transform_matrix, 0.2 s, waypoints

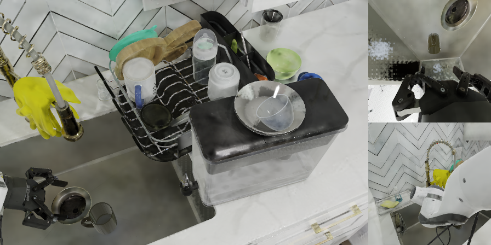R 445 448 -44, 46 -58 -67, 79 62 0, 87. Camera 259 7 832, 51 27 -82, 46 -89 -1
matrix: -0.417 0.785 0.458 0.445 0.524 0.619 -0.585 0.448 -0.743 -0.003 -0.670 -0.044; gripper: 0.087

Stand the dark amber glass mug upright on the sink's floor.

matrix: -0.417 0.787 0.455 0.446 0.526 0.617 -0.585 0.451 -0.742 -0.005 -0.671 -0.045
